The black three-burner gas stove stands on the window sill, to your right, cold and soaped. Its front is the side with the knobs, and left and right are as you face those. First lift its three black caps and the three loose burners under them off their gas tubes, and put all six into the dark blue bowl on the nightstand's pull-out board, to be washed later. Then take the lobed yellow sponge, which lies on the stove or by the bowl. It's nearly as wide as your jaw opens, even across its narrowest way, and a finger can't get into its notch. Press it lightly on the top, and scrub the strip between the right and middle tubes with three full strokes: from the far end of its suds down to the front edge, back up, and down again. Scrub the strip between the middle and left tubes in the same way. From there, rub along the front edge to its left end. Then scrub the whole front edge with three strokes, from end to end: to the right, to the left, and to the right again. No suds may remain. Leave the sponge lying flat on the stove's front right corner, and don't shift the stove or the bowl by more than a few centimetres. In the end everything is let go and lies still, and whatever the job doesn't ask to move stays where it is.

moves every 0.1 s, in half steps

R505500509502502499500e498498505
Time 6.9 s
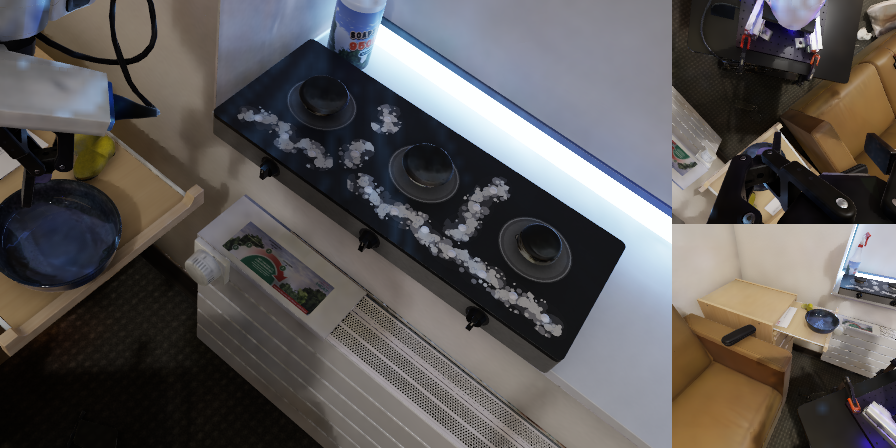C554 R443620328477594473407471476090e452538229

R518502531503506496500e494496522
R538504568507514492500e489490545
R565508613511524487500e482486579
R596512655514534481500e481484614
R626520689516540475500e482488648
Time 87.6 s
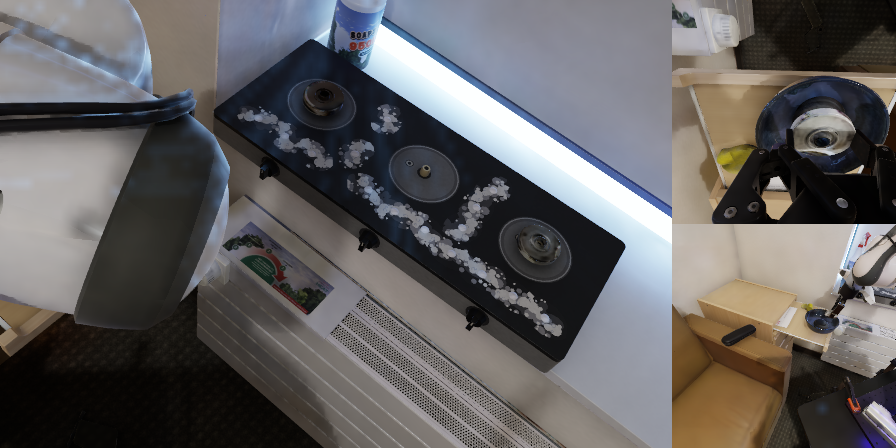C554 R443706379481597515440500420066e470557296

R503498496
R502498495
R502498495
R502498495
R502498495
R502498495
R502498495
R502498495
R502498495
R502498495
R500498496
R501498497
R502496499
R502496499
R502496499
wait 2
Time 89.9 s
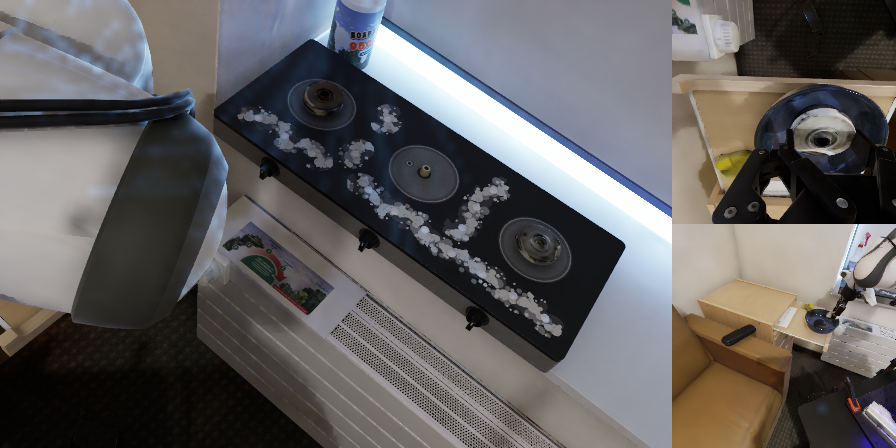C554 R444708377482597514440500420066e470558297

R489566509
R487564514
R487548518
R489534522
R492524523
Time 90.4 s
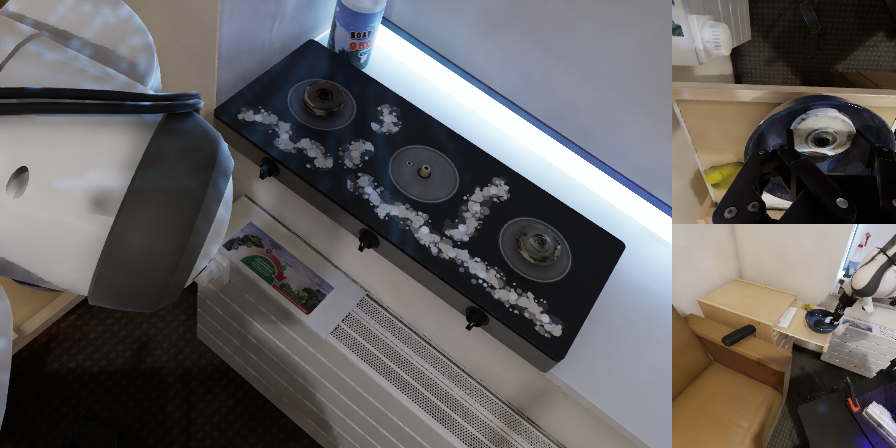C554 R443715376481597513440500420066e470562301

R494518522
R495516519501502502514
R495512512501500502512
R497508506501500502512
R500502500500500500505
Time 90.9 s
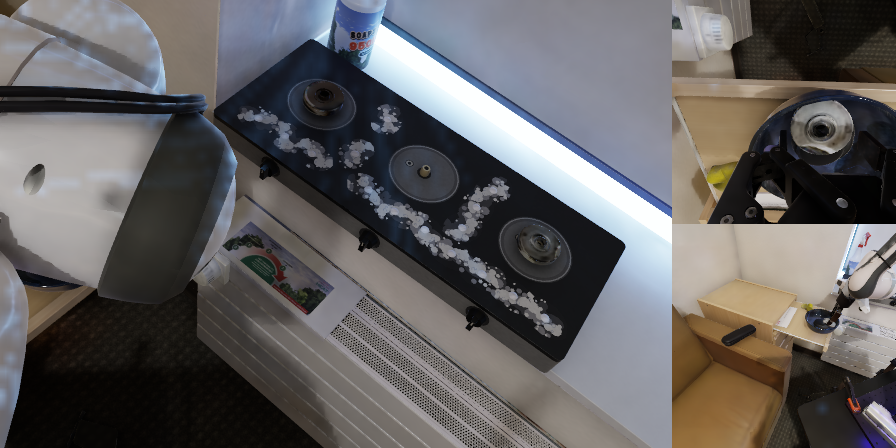C554 R443717379481597514440500420078e471564303

hold
R503498496
R501496497
R501496497
R501496497
R501496497
R501496497
R501468497
R501438497
R516398507500504500508
R531368510498508501508
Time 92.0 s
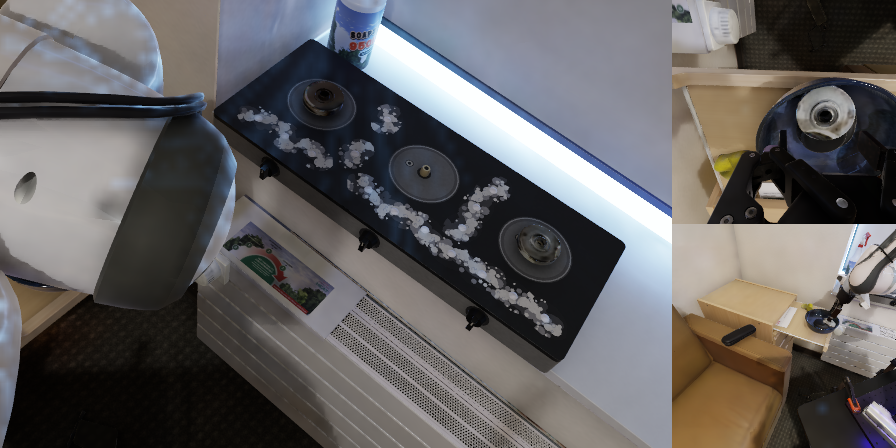C554 R443710382481597516440501420082e471561300

R565366526498516501507
R588378538498522501500
R597392551498524501500
R597404563499524503500
R582420562498522505500
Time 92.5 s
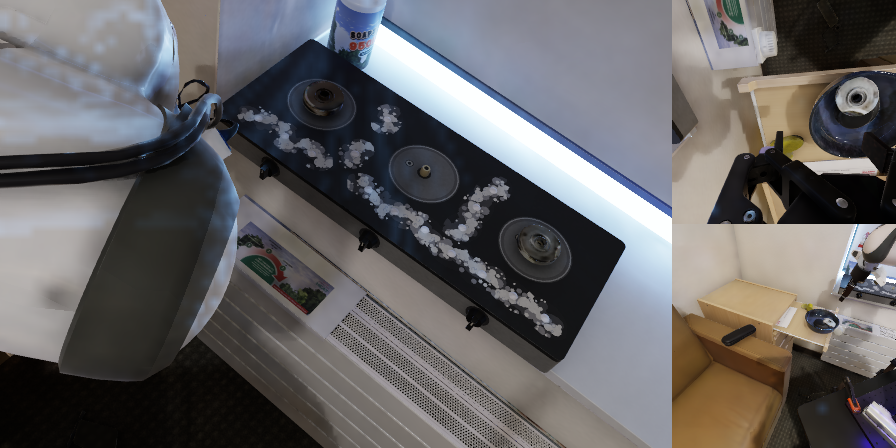C554 R460689392486597520429504430086e472553289

R569432558499520507500
R560442554498518508500
R539460538498514508500
R541470541500520509500
R549480546500528509500
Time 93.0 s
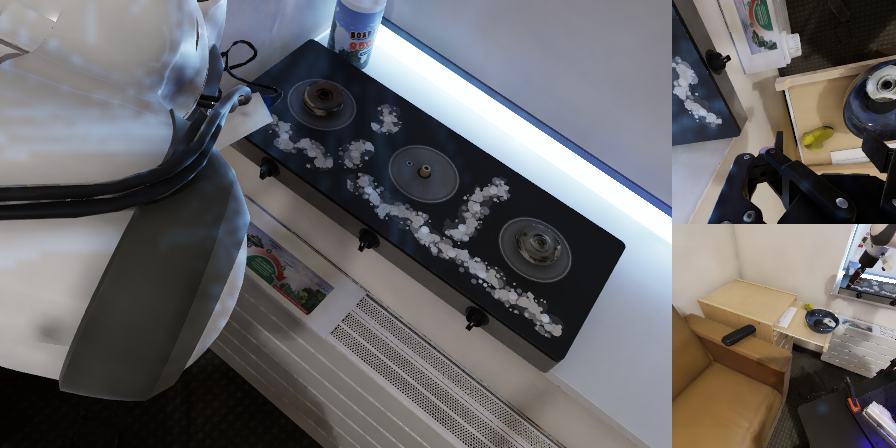C554 R472679401488597523421505439086e473553288

R545488544500528509500
R552496551500532509500
R554504559501534511500
R551508559501534511500
R557512562501534511500
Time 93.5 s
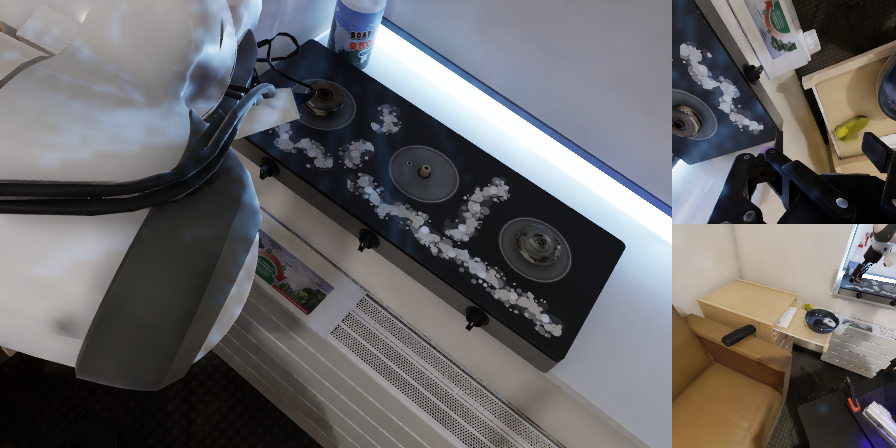C554 R484676410492596528410506456086e474555291

R562514566500536509500
R557514562502534508500
R561514564502536508500
R565514567502538508500
R561514564501534506500
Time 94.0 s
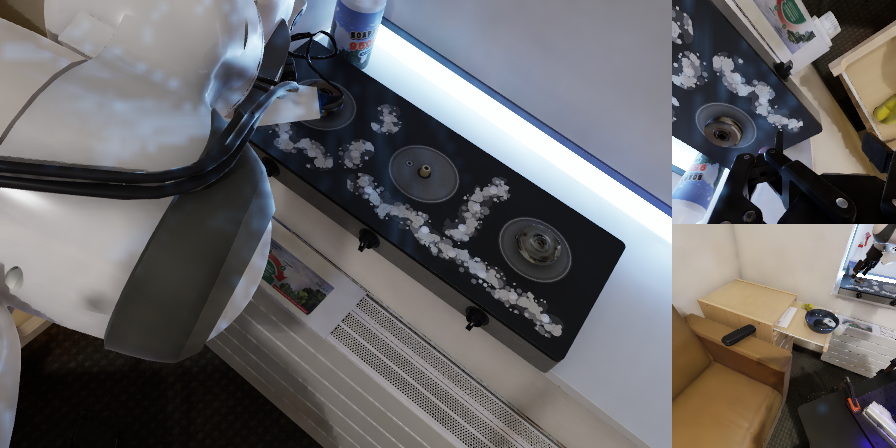C554 R496676420497595532402505479086e476561297

R567516566501536506500
R567518568501536506500
R565518562500534504500
R568520565500534504500
R572520568500536504500
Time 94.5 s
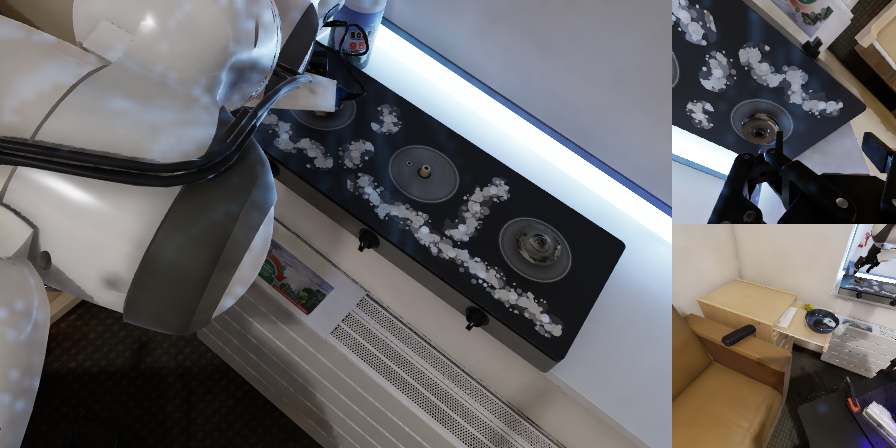C554 R508675430504594535400503502086e476568303

R569520562500534504500
R570522564500534504500
R569524562500534504500
R564524558500532504500
R552524549500524504500
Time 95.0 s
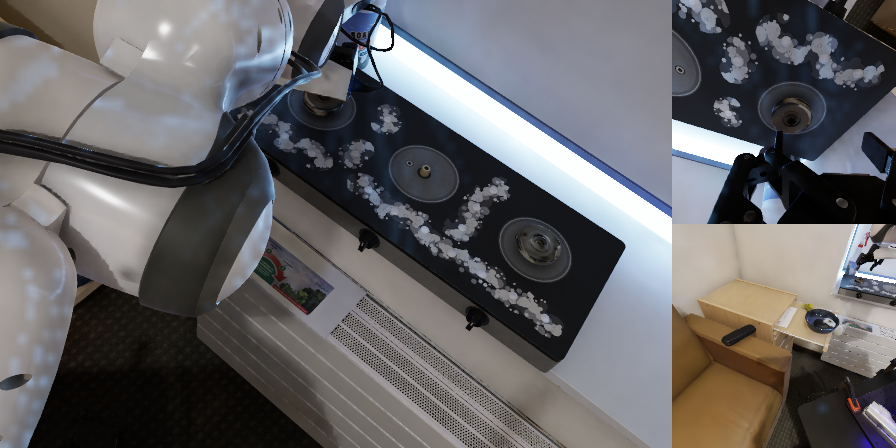C554 R520675440510593536403502523086e477577310

R544524542500520504500
R537524534500518504500
R533524530499516503500
R528524526497512504500
R525524520497510504500
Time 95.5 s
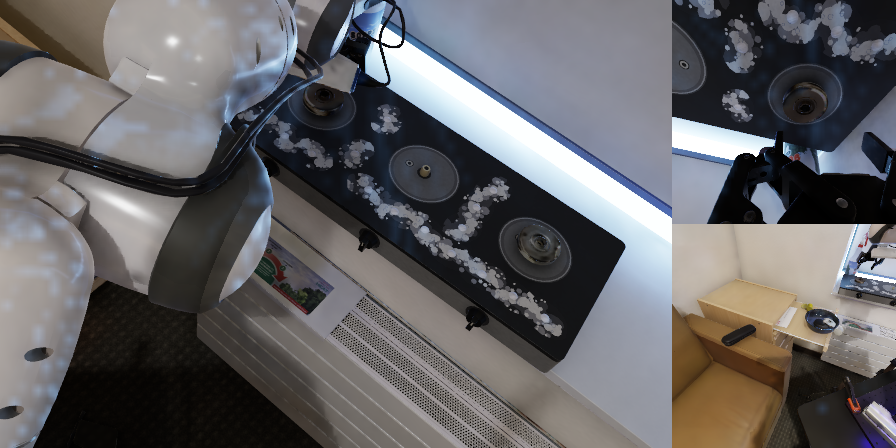C554 R525675445514592536406501533086e477584314

R523522517497510504500
R522522515497510504500
R521522513497510504500
R517524511497508504500
R513524507497504504500
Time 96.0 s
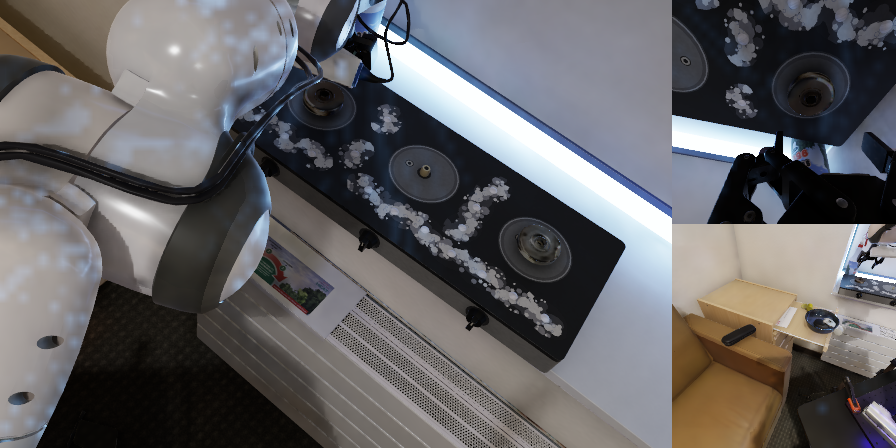C554 R528675448516592536407501538086e477589316

R511524503
R509524500
R508524498
R505524497
R504524495
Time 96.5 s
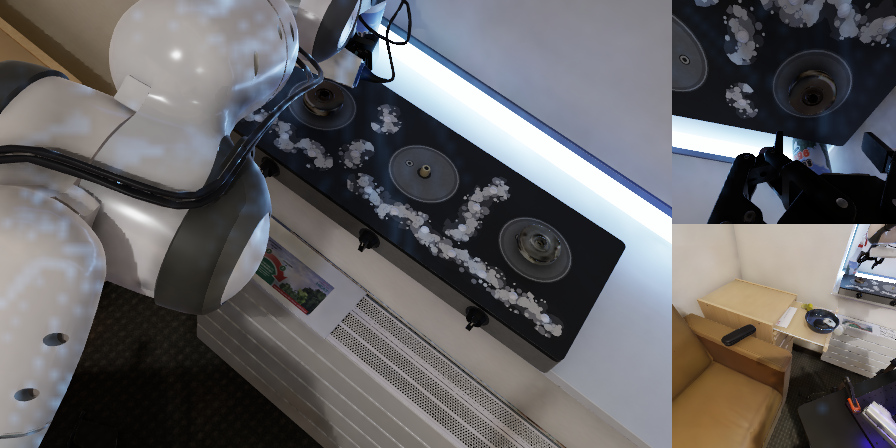C554 R529676448516592535408501538086e477591317

R505520497
R503514498
R502506499
hold
R498496501
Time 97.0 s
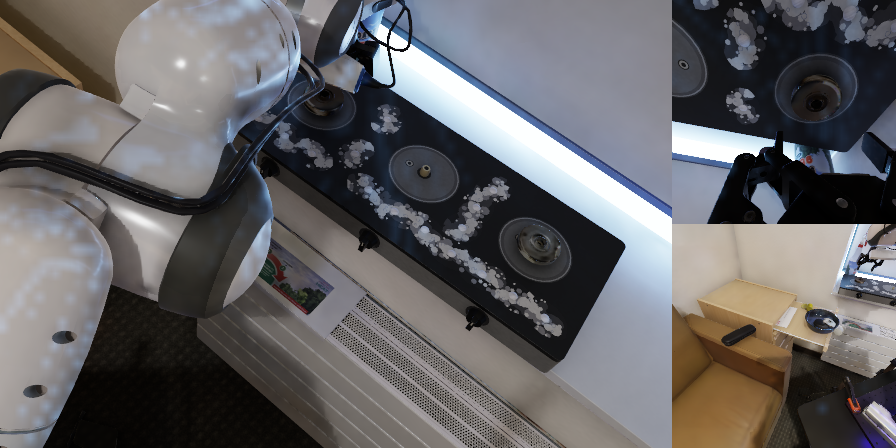C554 R530678448516593534408501539086e478593317

R496496500
R496498500
R495500498
R496500497
hold
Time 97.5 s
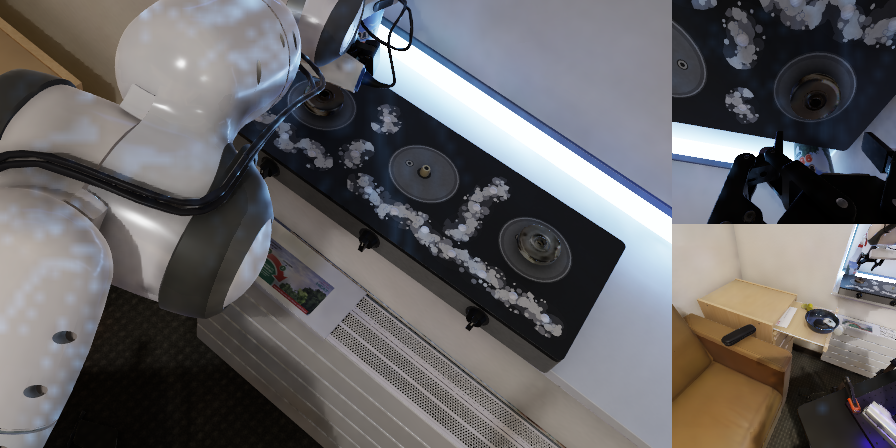C554 R530678448515593534408500539086e478593317

hold
hold
hold
R498518497
R499534494
